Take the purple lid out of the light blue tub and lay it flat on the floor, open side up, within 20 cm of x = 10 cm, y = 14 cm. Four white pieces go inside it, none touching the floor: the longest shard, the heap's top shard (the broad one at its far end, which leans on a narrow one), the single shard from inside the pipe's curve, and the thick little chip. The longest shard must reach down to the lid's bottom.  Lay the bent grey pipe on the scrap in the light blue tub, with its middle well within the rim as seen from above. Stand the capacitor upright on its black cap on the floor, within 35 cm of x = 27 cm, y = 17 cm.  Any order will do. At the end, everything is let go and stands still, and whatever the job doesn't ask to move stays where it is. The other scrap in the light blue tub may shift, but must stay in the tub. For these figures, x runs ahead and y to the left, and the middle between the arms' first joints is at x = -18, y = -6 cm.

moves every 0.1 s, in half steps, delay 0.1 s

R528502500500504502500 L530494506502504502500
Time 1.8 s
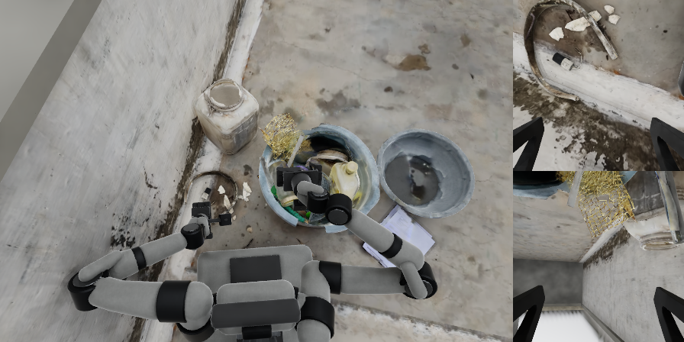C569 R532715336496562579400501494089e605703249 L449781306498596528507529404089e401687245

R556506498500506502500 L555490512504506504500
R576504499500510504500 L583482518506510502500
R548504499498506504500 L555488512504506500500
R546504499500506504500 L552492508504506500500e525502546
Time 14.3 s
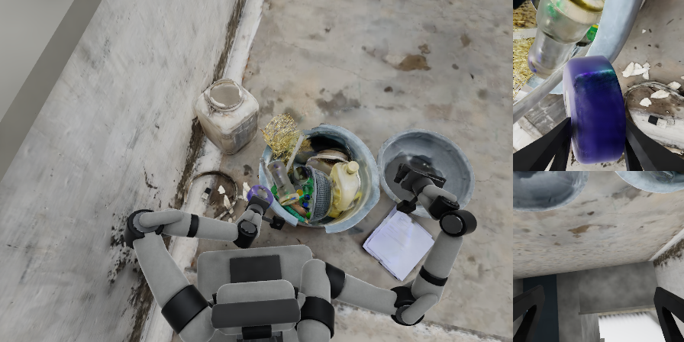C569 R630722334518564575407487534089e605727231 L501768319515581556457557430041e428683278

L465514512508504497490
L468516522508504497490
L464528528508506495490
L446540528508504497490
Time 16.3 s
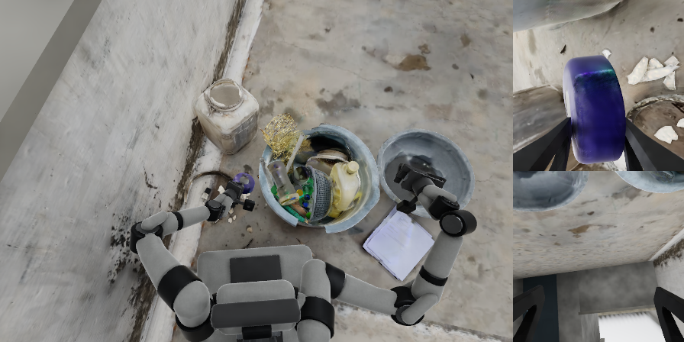C569 R630722334518564575407487534089e605727231 L482807349537572558466569436041e421711278

L521526540507508492490
L534526534507508492490
L543530547509508491490
L544532555509508491490e549566513
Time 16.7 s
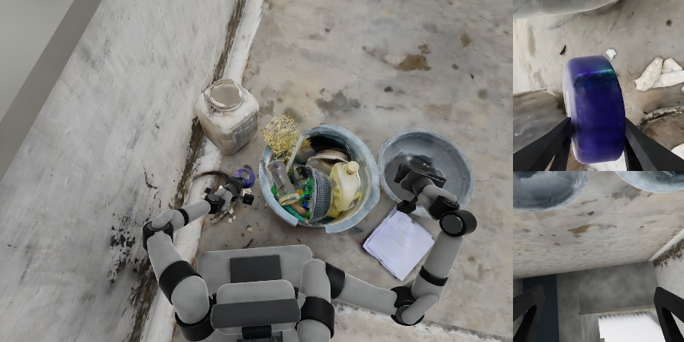C569 R630722334518564575407487534089e605727231 L483816358542569558469572438041e427720280

L542524531506508494490e534548506
L545520515502506496490
L547514513502508498490
L549506519504506498490
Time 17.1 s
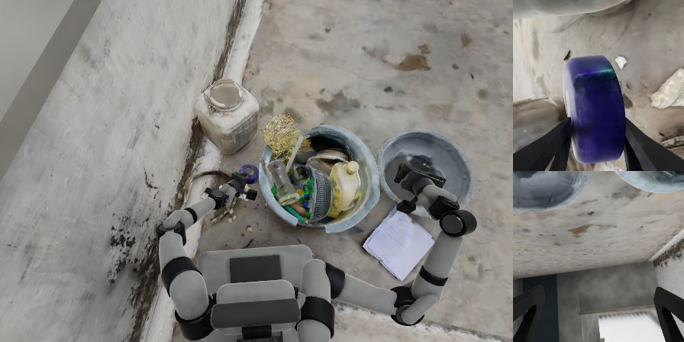C569 R630722334518564575407487534089e605727231 L488822364546567559471574439041e434730282

L545500517506506498490
L539500515506506498490
L531500512504506498490
L527496512504504498490
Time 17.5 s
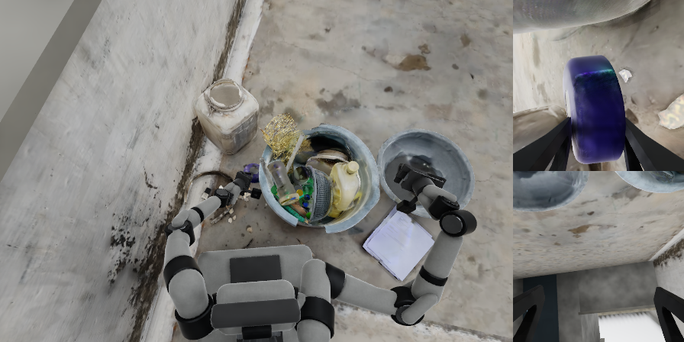C569 R630722334518564575407487534089e605727231 L493824366547566559471575440041e439733283

L527494512506504498490
L527494512506506500490
L525496510504506500490
L525492512504504498490e512510501
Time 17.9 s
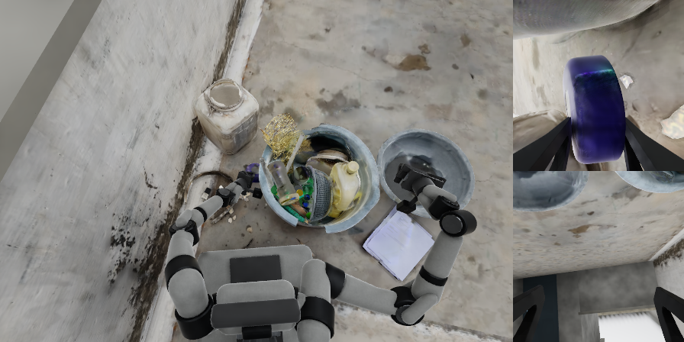C569 R630722334518564575407487534089e605727231 L495826367548565559471575440041e442735284

L521492509504504498490e506508500
L518494503504506500490
L518492503504506500490
L518488507504504500490
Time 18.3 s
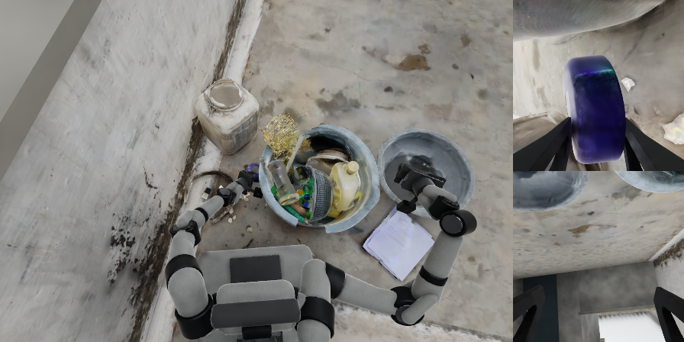C569 R630722334518564575407487534089e605727231 L496826367548565559471575440041e442736284

L518486507504504500490
L516488505504504500490
L510490505
L506494504
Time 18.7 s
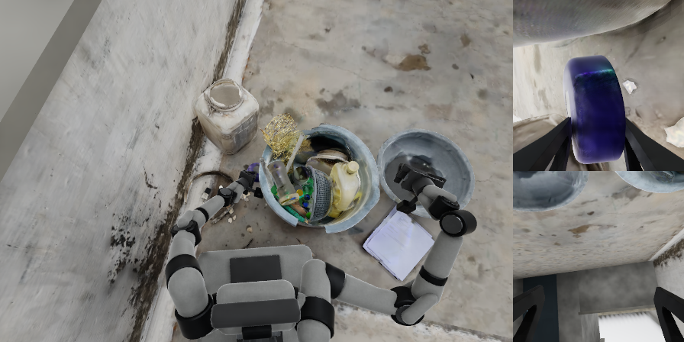C569 R630722334518564575407487534089e605727231 L497826367549565559471575441041e443736284

L504494504
L504494502
hold
hold
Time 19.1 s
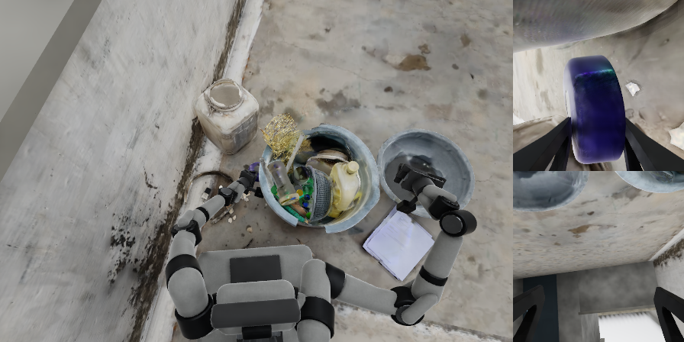C569 R630722334518564575407487534089e605727231 L498825368549565559470576442041e443736284

hold
hold
hold
hold
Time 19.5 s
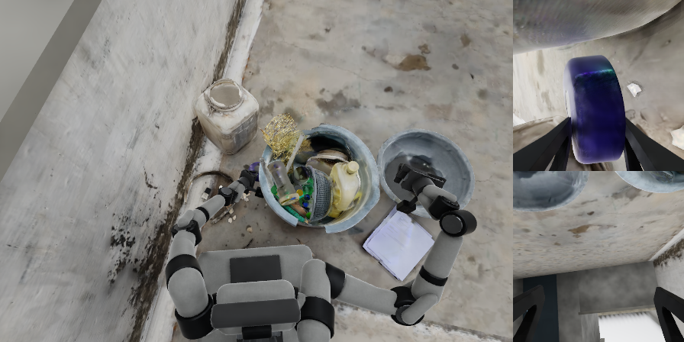C569 R630722334518564575407487534089e605727231 L499825368549564559470576442041e444736284

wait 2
L494524498499500508490
L490548495499498516490
L488562493497498522490
L495564488495498522490
L500540496497498512490
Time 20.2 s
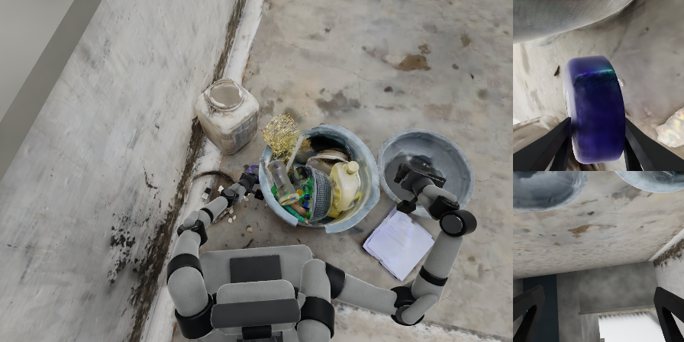C569 R630722334518564575407487534089e605727231 L496833367542570558462572442041e448738284

L502522498
L499510492
L495506486
L490504473
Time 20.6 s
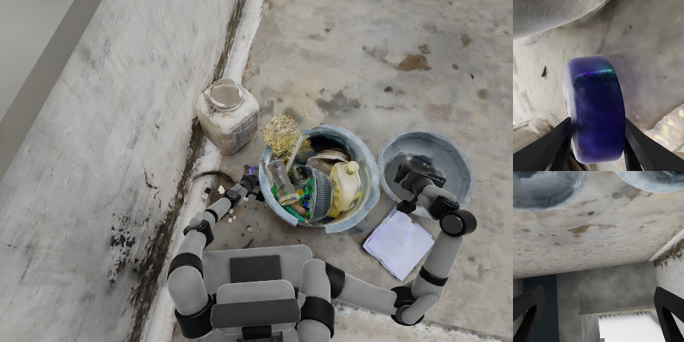C569 R630722334518564575407487534089e605727231 L497837366539572558459570441041e451740284

L482504469
L478502470
L476502470
L478502468
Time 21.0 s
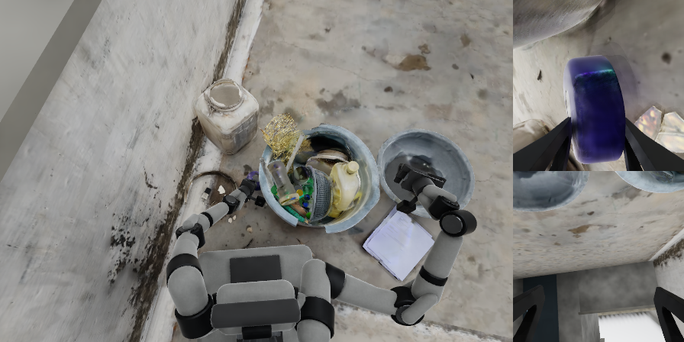C569 R630722334518564575407487534089e605727231 L495837360539572557459570441041e445740282

L480504469
L480502469
L482502469
L489494485
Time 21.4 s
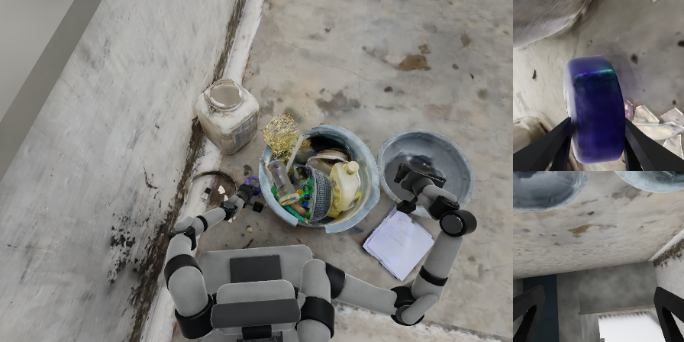C569 R630722334518564575407487534089e605727231 L493837353539572557459569441041e439739280

L494486504e482498495
L497468510508498497490e476496492
L496462504513498493490
L492468497521500487490
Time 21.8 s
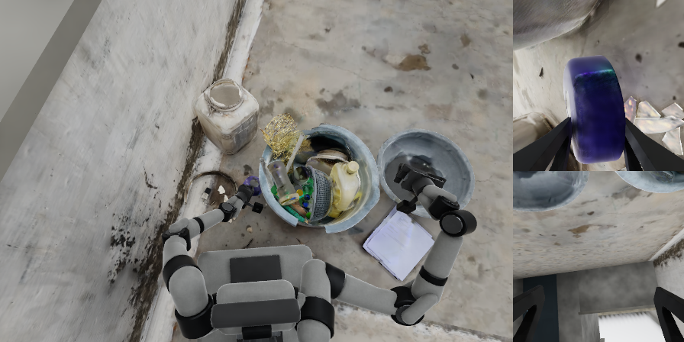C569 R630722334518564575407487534089e605727231 L493833353541569560462572442041e434738278

L490472499527500484490
L492478493527500482490
L497482490527498482490e480538465
L498488498517498489490e486530473
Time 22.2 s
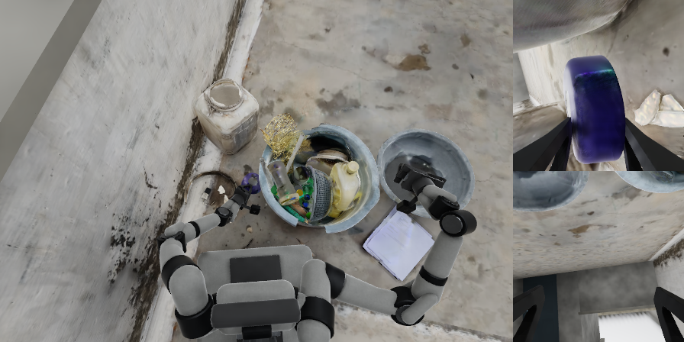C569 R630722334518564575407487534089e605727231 L492826353548552571471586457041e431739276

L499504492
L498506494
hold
hold
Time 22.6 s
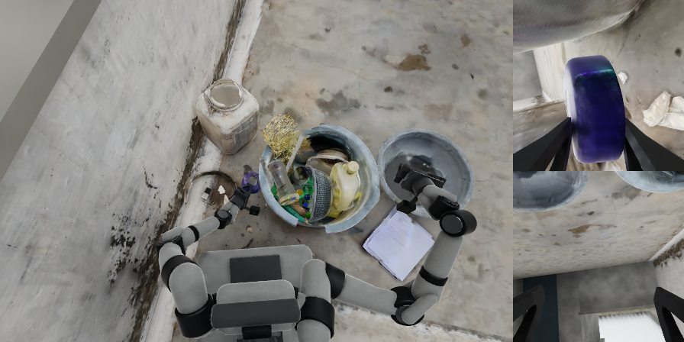C569 R630722334518564575407487534089e605727231 L492825353549547574474588461041e430742273

L505512516484502503490
L510522535469502508490
L510522553463500512490
L514512553469502510490
L514508531480502507490e529498520
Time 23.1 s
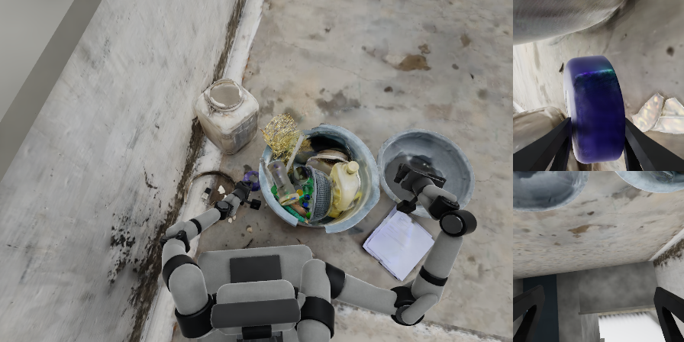C569 R630722334518564575407487534089e605727231 L493830358546564562468577445041e434741277

L509516517488500503490
L505526508490500501490
L504532504492500501490
L508522505494500502490
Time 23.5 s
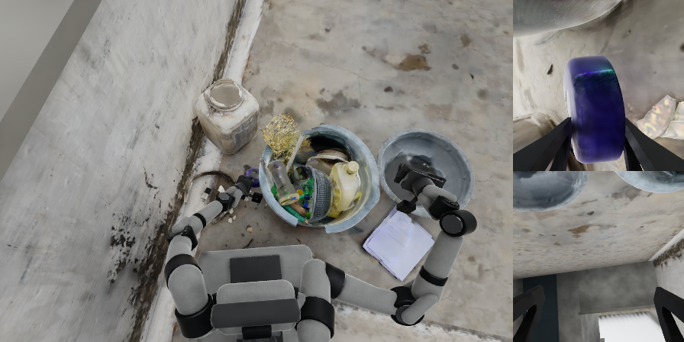C569 R630722334518564575407487534089e605727231 L494833363545569556467571438041e439741280

L508516505
L506516504
L502514502496500502490
L502516498
